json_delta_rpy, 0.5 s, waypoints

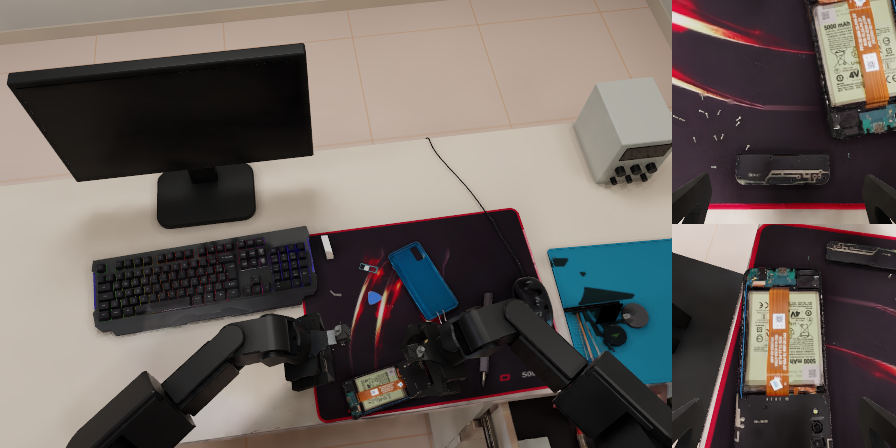R 336 -71 66, -21 61 -77, 94 33 0, 86. L 360 93 63, 7 -49 -87, -99 -16 1, 82. Camera 39 52 1182, 48 2 -88, 2 -100 -1

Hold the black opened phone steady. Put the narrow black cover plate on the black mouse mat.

{"right": {"position": {"x": 0.0, "y": 1.9, "z": 1.2}, "rotation": {"roll": -0.2, "pitch": 0.3, "yaw": 0.0}, "grip": 0.87}, "left": {"position": {"x": 1.8, "y": 0.7, "z": 3.5}, "rotation": {"roll": 0.3, "pitch": -0.5, "yaw": 0.5}, "grip": 0.83}}
